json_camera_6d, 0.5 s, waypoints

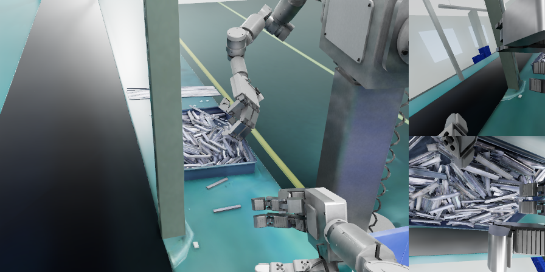R 87 -40 1328, -53 74 40, 23 -33 92, 95, tips -59 -41 149, -89 -150 147, -65 -169 144, -5 -90 64. L 100 179 703, -94 33 9, -9 -50 86, 128, tips -61 47 147, -94 190 126, -73 218 119, -11 105 32. Camera 710, 0 -87 -49
{"right": {"position": [0.087, -0.040, 1.328], "rotation": [-0.815, -0.580, -0.007, 0.228, -0.331, 0.916], "gripper": 0.095, "thumb": [-0.059, -0.041, 0.149], "index": [-0.089, -0.150, 0.147], "middle": [-0.065, -0.169, 0.144], "ring": [-0.005, -0.090, 0.064]}, "left": {"position": [0.100, 0.179, 0.703], "rotation": [-0.328, -0.805, -0.495, -0.089, -0.495, 0.864], "gripper": 0.128, "thumb": [-0.061, 0.047, 0.147], "index": [-0.094, 0.190, 0.126], "middle": [-0.073, 0.218, 0.119], "ring": [-0.011, 0.105, 0.032]}}

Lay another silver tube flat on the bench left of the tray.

{"right": {"position": [0.090, -0.025, 1.337], "rotation": [-0.815, -0.579, -0.006, 0.226, -0.328, 0.917], "gripper": 0.085, "thumb": [-0.059, -0.047, 0.147], "index": [-0.083, -0.141, 0.146], "middle": [-0.059, -0.159, 0.143], "ring": [-0.006, -0.090, 0.064]}, "left": {"position": [0.100, 0.179, 0.703], "rotation": [-0.328, -0.805, -0.495, -0.089, -0.495, 0.864], "gripper": 0.129, "thumb": [-0.062, 0.047, 0.147], "index": [-0.094, 0.190, 0.126], "middle": [-0.074, 0.219, 0.119], "ring": [-0.011, 0.105, 0.032]}}
